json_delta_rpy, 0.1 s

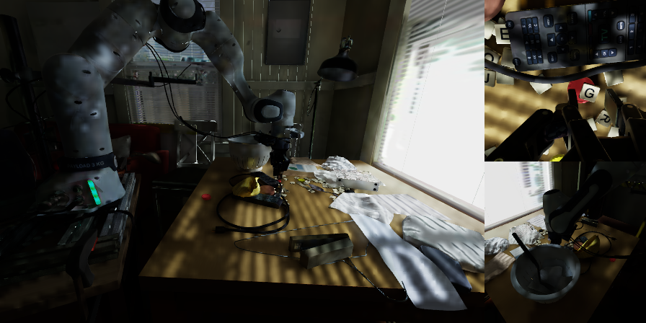R 648 2 28, -2 0 -100, 9 100 0, 34. Camera 182 -676 324, 38 88 -28, 92 -40 2

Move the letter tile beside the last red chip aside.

{"arm": {"position": {"x": -0.1, "y": -0.1, "z": -0.6}, "grip": 0.38}}
